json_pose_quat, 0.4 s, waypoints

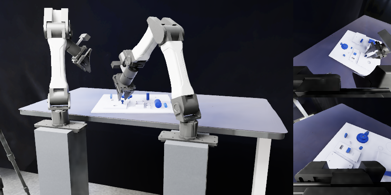R 334 114 43, 47 53 -70, 74 -67 -1, 32. L 388 334 171, 53 -55 -65, -71 -70 2, 73. Camera -881 -338 343, 94 25 -22, 26 -97 0
{"right": {"position": [0.334, 0.114, 0.043], "rotation": [0.159, -0.845, -0.372, -0.351], "gripper": 0.032}, "left": {"position": [0.388, 0.334, 0.171], "rotation": [0.170, 0.838, -0.348, 0.384], "gripper": 0.073}}

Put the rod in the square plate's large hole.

{"right": {"position": [0.354, 0.083, 0.110], "rotation": [0.143, -0.859, -0.337, -0.358]}, "left": {"gripper": 0.074}}
